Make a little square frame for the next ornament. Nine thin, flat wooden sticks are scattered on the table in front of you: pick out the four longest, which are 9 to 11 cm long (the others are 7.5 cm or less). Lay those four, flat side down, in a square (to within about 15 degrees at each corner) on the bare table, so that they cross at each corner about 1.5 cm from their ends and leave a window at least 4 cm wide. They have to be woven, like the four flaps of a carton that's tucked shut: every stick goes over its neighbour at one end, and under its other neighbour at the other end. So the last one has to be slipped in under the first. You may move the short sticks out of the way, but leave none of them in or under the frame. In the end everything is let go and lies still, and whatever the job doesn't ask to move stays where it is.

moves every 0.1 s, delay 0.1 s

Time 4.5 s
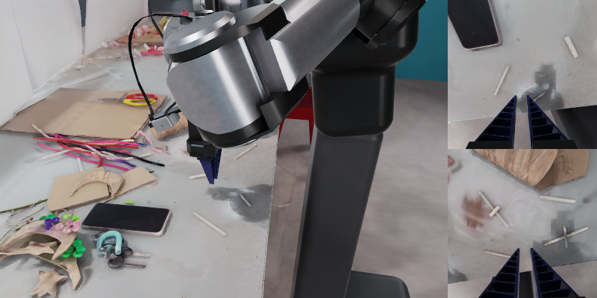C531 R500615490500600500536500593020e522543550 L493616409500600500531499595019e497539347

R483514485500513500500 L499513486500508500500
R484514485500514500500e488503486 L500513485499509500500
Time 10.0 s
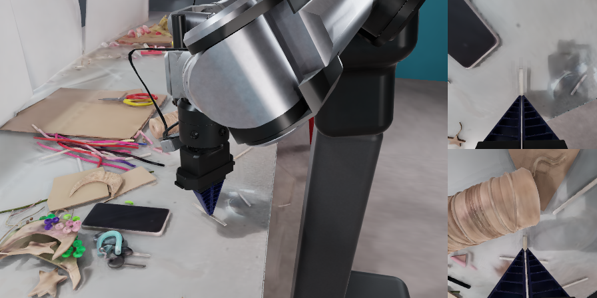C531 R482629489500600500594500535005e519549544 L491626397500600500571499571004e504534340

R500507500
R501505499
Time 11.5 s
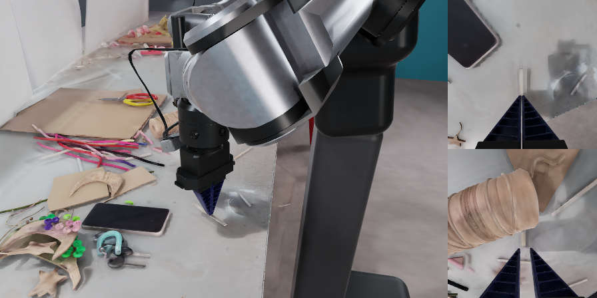C531 R483629489501600500594499533018e519549544 L491626397500600500571499571004e504534340

R520491487500506500500
R520493487500506501500
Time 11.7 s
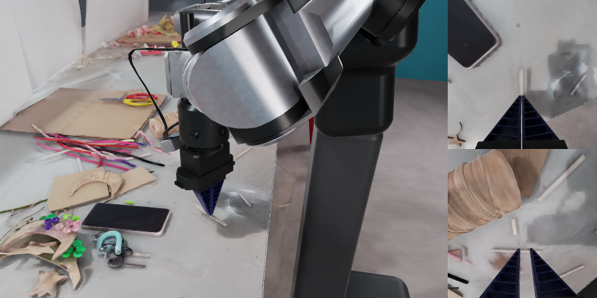C531 R489626485501600500596499527018e520550544 L491626397500600500571499571004e504534340

R525493484500510501500
R523494485500507500500
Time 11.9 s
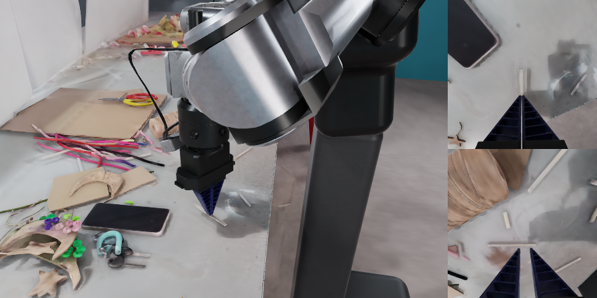C531 R492625483500600500598500520018e521551544 L491626397500600500571499571004e504534340

R521497486500508499500
R523499485500513500500
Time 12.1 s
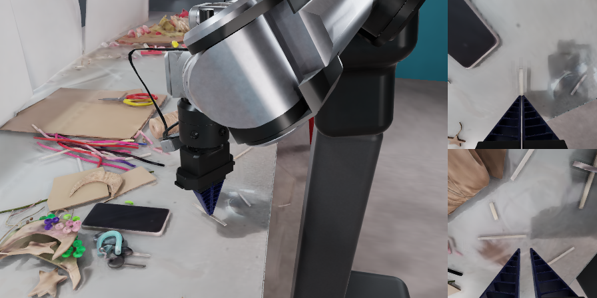C531 R496624480500600500599500514018e521552543 L491626397500600500571499571004e504534340

R524500485500513500500
R521499487499512500500e498501497
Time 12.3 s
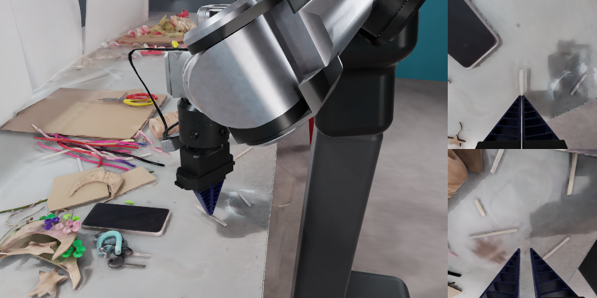C531 R501624477500600501600500503018e522554542 L491626397500600500571499571004e504534340

R516500489499513500500e496497498
R513500493501513500500
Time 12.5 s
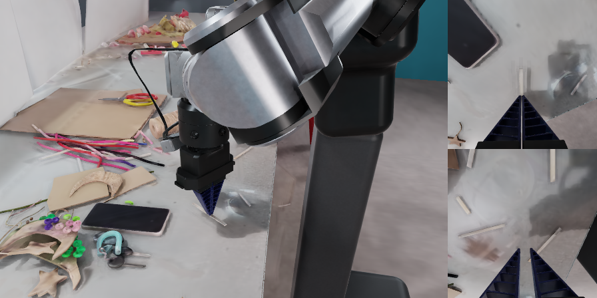C531 R505625474500600500600500493018e522555541 L491626397500600500571499571004e504534340

R511501493500513500500
R511502493500513500500
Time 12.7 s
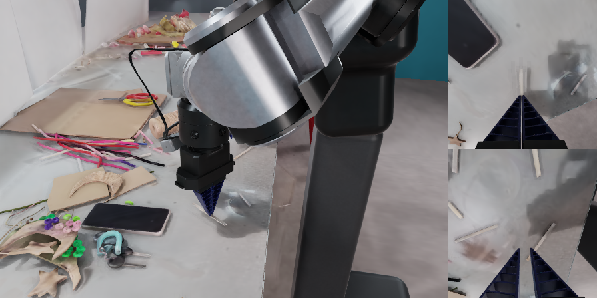C531 R507625473500600500598500482018e521556540 L491626397500600500571499571004e504534340

R509503495500514500500e497499497
R508502495500513500500e495496499
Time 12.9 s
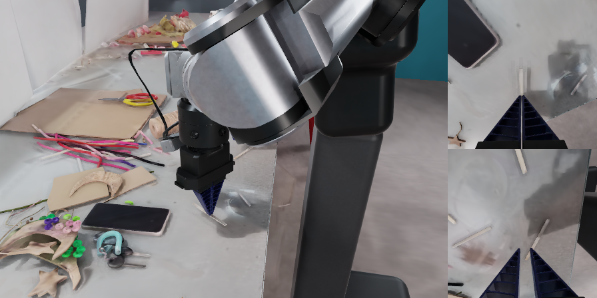C531 R509625471500600500596500472018e522557540 L491626397500600500571499571004e504534340

R505501498501513500500
R506502496500513500500
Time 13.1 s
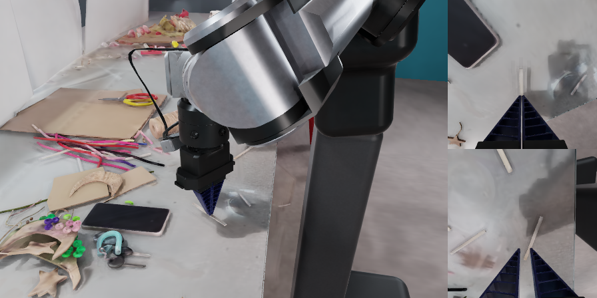C531 R510626471500600500592500462018e521557539 L491626397500600500571499571004e504534340

R507502496499514500500
R507501496500514500500e497498498
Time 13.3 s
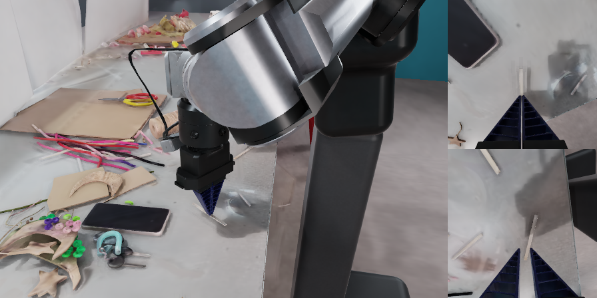C531 R511626470500600500588500452018e522558538 L491626397500600500571499571004e504534340

R505501496500512500500e493494498
R504501497500510500500
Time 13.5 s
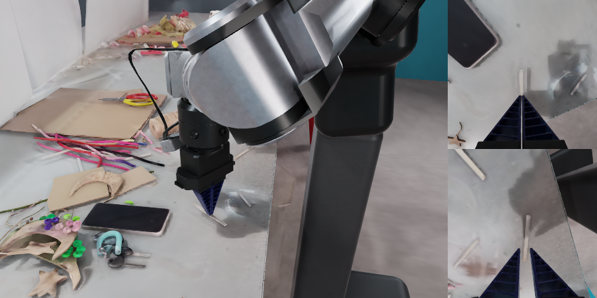C531 R513627469500600500582500443018e521558538 L491626397500600500571499571004e504534340

R503500498500506500500
hold
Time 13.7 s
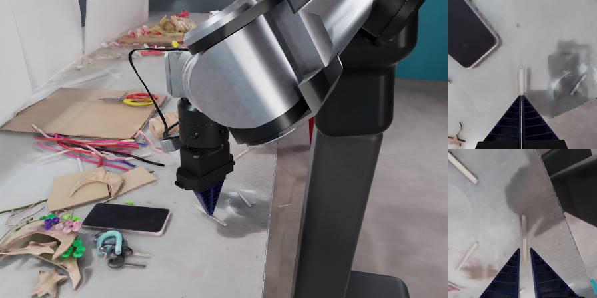C531 R513627468500600500578500438018e521558537 L491626397500600500571499571004e504534340

hold
hold
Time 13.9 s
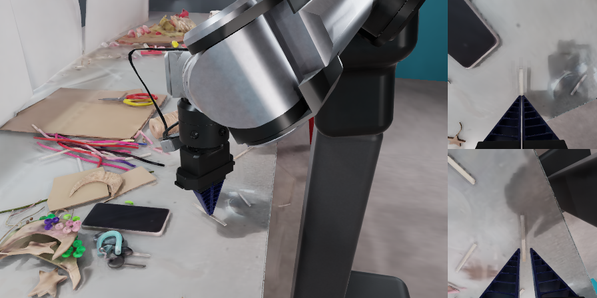C531 R514627468500600500578500437018e521558537 L491626397500600500571499571004e504534340

R499506501
R498512501
R500512502
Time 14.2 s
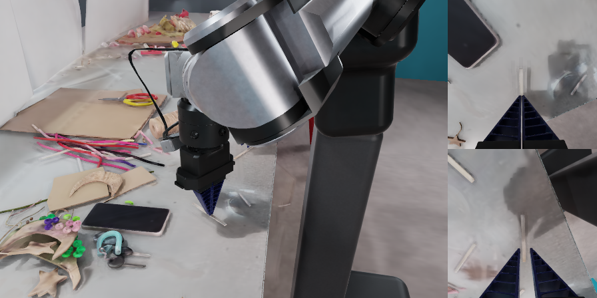C531 R513628468500600500578500437018e521559537 L491626397500600500571499571004e504534340

R500509502e496494502
R500506501e494492502
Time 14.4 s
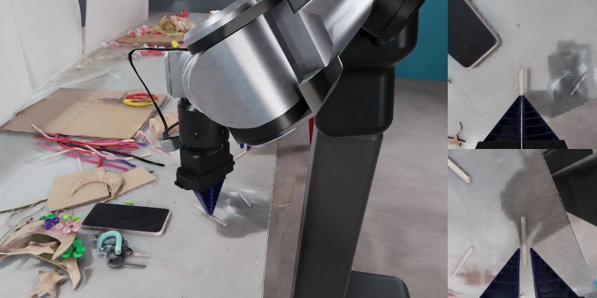C531 R514631468500600499578499437018e521558537 L491626397500600500571499571004e504534340

R498505503
R499503502500500500482
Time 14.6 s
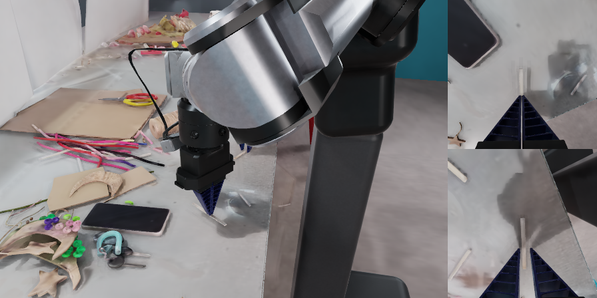C531 R513632468500600500578500437018e521558537 L491626397500600500571499571004e504534340

R499501502500500500482
R500501501500500500494
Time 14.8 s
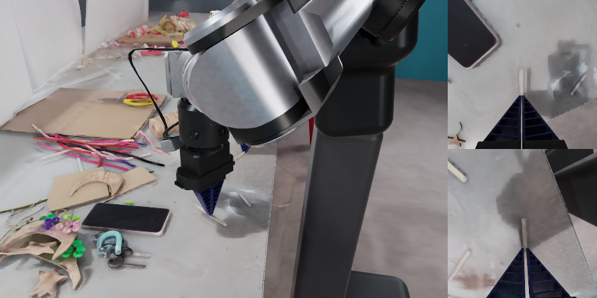C531 R513632468500600500578500437006e521558538 L491626397500600500571499571004e504534340

R500500501
R500496501e493492500
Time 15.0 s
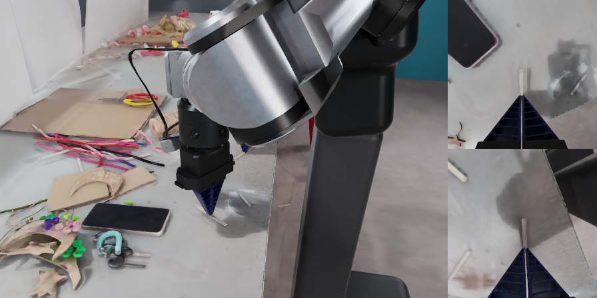C531 R513632468500600500578500437005e520557538 L491626397500600500571499571004e504534340

R500492501e491489500
R498485501
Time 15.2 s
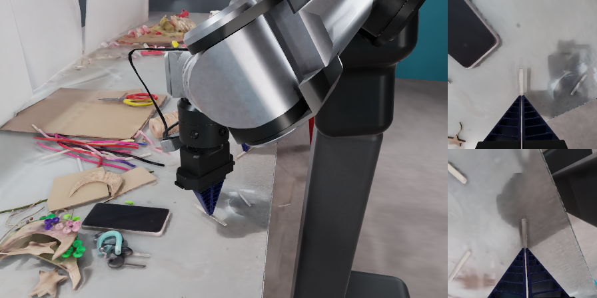C531 R513631468500600500578499437005e519556538 L491626397500600500571499571004e504534340

R499480501
R498487500
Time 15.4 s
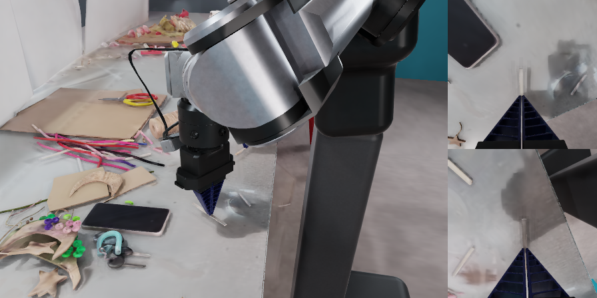C531 R514628469501600500578499437005e518554538 L491626397500600500571499571004e504534340

R498496500
hold
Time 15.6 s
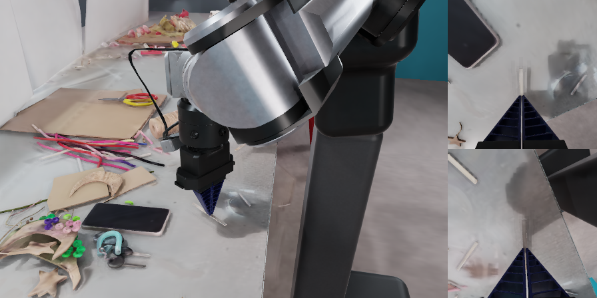C531 R513626468500600500578500437005e517553538 L491626397500600500571499571004e504534340

hold
R497497501500493500496 L501496510500494500496
R495495502501486500496 L502493519500488500496
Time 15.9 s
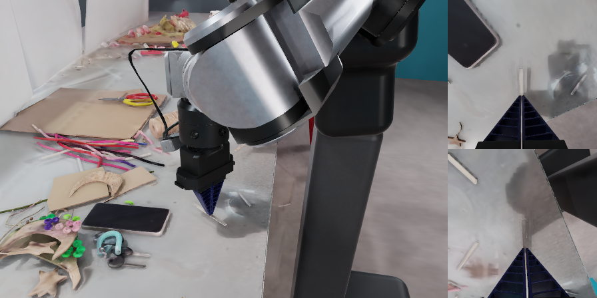C531 R513626469500600500580499439005e517553538 L491626398500600500569500572004e503535340

R491497503500484500496 L501494523501485500496
R489499503500482500496 L501496520500483500496
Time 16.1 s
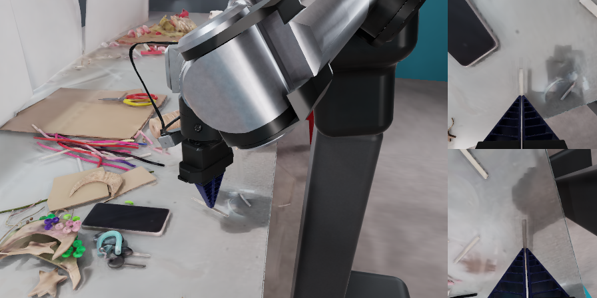C531 R512625469501600500586499449005e516551538 L492624402500600500561500579004e501537343

R489500504500482501496 L501498517500482500496
R490500504500482501496 L501499516500482500496
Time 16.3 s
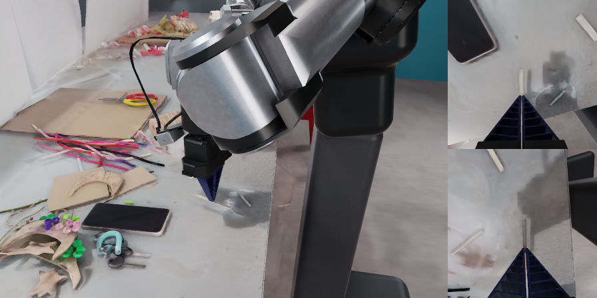C531 R510625469500600500593499462005e515548539 L492624406500600500550500587004e500540345

R491500505501482500496 L500500513500482500496
R490500504501482500496 L500500512500483500496
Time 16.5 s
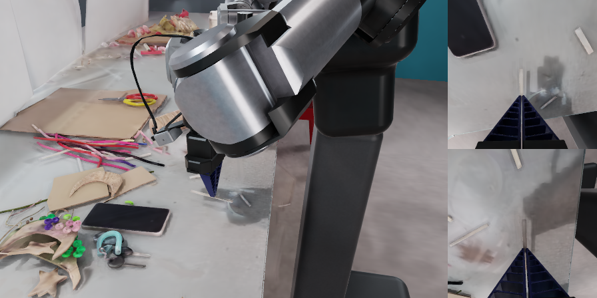C531 R508625470500600500598500479005e514546540 L493623410500600500534500594004e498543348

R489500504500482500496 L500501510500482500496
R489500504500482500496 L500501509500482500496
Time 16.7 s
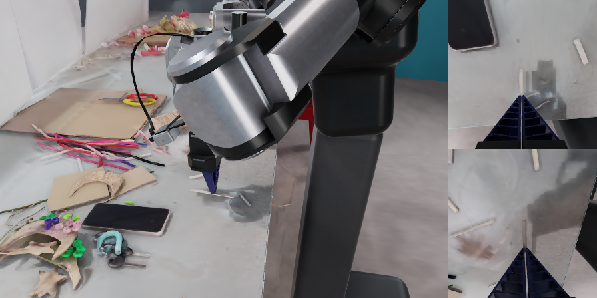C531 R507625471500600500600500490005e513544540 L493623411500600500524500597004e498545349

R490500504500482500496 L500501507500482500496
R490500504500482500496 L500500507500482500496
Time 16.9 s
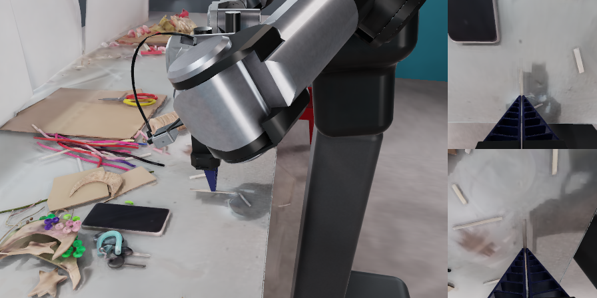C531 R505625472500600500600500505005e513542540 L493623413500600500510500599004e498546350

R490500504501482500496e499498500 L501500506500482500496
R490500504501482500496e499500499 L501501506500482500496
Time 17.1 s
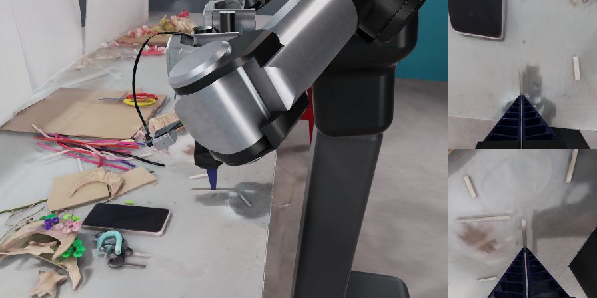C531 R503625473501600500598499519005e512541540 L493623414500600500496500600004e498548351

R491500502500482500496 L501501505500482500496
R490500502499482500496 L500501505500482500496e498499502
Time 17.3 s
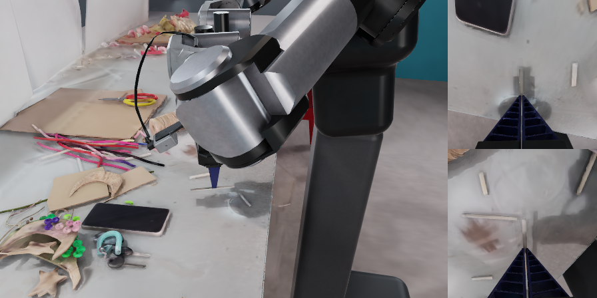C531 R501625473501600501594499533005e512541540 L493623415500600500482500598004e498549351

R491504502500482500496 L500501505500482500496e497498502
R492508504500482500496 L500500505500483500496
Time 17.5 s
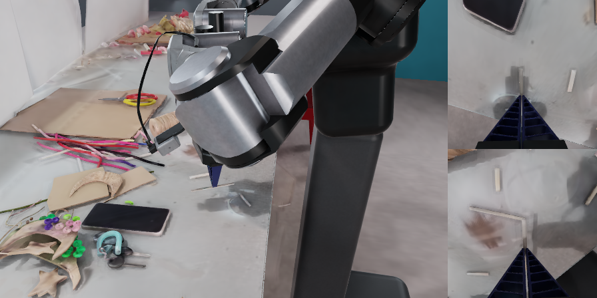C531 R499625474501600500589500546005e511540539 L493623417500600500468500595004e498549352

R496509501500485500496 L501500505500484500496
R497508501500490500496 L500501504500486500496
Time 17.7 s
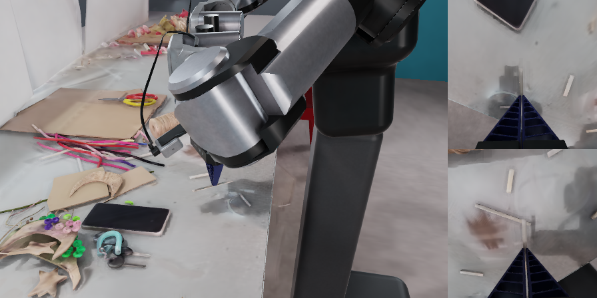C531 R498627475500600500582500557005e511540539 L493623418500600500456500590004e498550352

R498506500500492500496 L501501503500489500496
R499506500500496500496 L500501502500490500496e497496501
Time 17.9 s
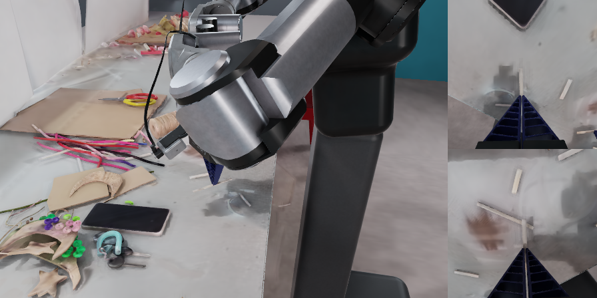C531 R497628475500600500578500563005e510540538 L493623418500600500448500585004e498551353

R500506499 L500500503500490500496e495494501
R501506499 L500500503500491500496
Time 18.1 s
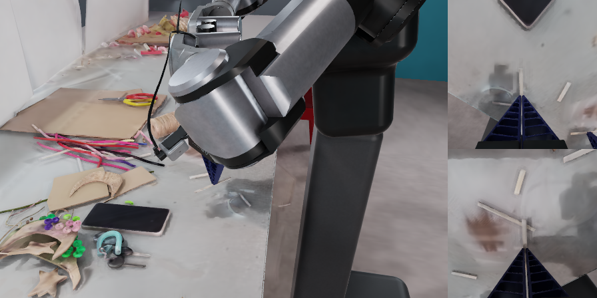C531 R497629475500600500576500565005e510540538 L493624419500600500441500581004e497550353

R501505499 L501500502500496500496
R500504499
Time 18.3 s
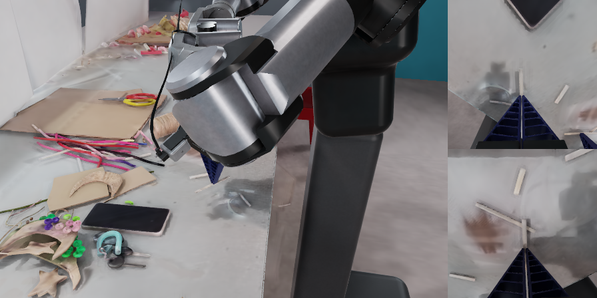C531 R497630475500600500576500565005e510541538 L493623419500600500437500577004e497550353

R500502500500500500515
R500501500500500500515 Le496493500
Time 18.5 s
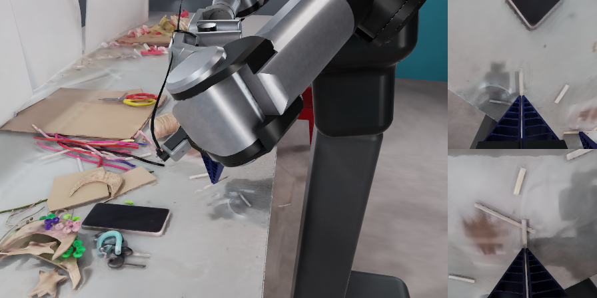C531 R497631475500600500576500565006e511541538 L493623419500600500436500577004e497550353

R501500500500500500511 Le496493500
R501500499
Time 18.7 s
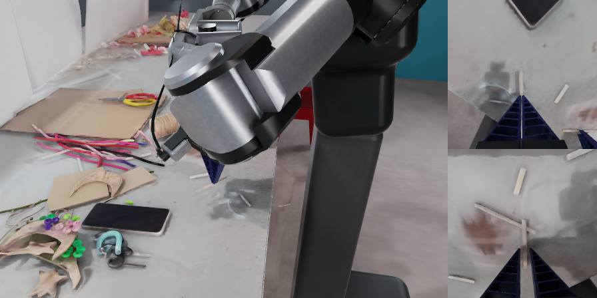C531 R497631475500600500576500565018e511541538 L493623419500600500436500577004e496549353

hold
hold
